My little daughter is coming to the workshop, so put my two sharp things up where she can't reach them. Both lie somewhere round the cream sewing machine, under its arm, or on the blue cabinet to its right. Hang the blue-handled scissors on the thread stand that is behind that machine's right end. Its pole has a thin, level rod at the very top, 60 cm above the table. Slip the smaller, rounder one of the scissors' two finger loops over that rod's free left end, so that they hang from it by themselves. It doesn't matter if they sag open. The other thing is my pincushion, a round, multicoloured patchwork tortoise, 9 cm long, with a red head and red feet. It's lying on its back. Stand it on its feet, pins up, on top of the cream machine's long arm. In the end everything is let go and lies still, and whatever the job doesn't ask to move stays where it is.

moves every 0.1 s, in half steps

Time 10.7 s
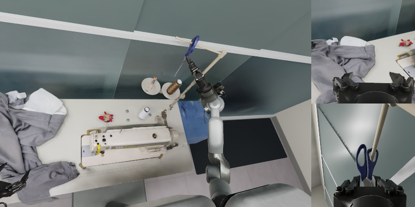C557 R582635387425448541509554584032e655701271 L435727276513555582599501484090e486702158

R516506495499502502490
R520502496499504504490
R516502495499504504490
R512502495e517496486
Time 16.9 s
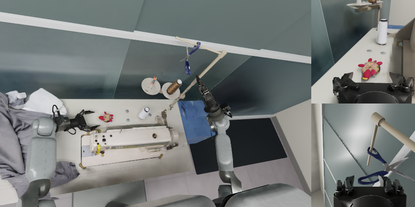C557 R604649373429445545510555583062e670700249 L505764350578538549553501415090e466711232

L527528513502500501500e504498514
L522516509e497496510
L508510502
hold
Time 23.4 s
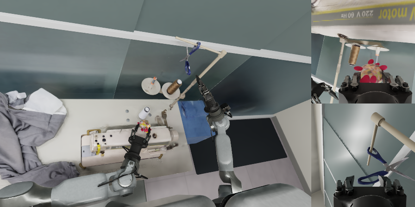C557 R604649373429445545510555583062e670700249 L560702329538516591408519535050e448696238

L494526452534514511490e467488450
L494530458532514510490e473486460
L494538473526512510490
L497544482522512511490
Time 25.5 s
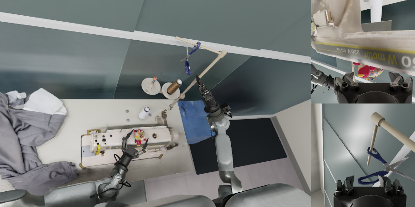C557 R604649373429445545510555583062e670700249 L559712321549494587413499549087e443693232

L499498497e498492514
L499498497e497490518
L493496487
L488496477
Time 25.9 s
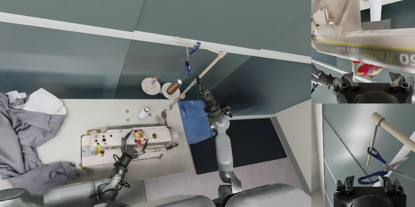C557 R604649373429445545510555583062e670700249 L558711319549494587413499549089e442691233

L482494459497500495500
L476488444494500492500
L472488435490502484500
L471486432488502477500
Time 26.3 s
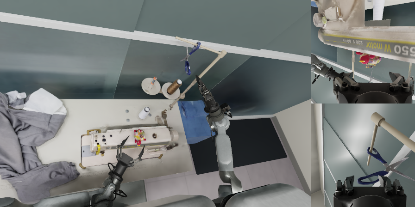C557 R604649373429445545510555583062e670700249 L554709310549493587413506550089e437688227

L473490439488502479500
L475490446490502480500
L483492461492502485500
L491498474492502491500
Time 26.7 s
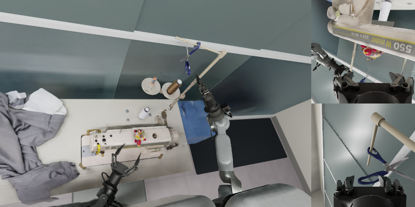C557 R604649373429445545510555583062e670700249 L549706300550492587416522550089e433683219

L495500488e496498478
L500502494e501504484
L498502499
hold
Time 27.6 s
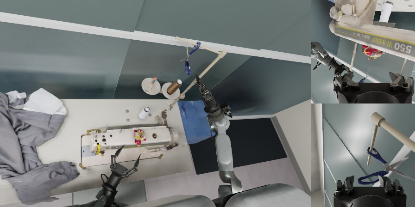C557 R604649373429445545510555583062e670700249 L548707298550493586417524550089e433683217

hold
hold
hold
hold
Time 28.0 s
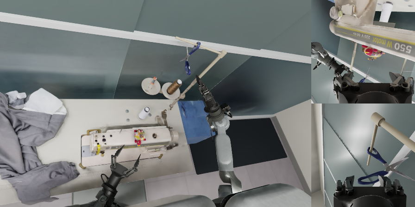C557 R604649373429445545510555583062e670700249 L548707298550493586417524550089e433683217

hold
hold
hold
hold
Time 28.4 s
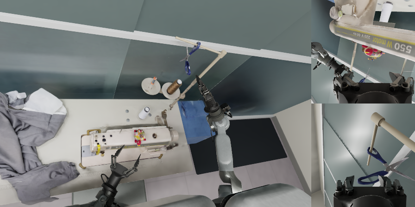C557 R604649373429445545510555583062e670700249 L548707298550493586417524550089e433683217

done
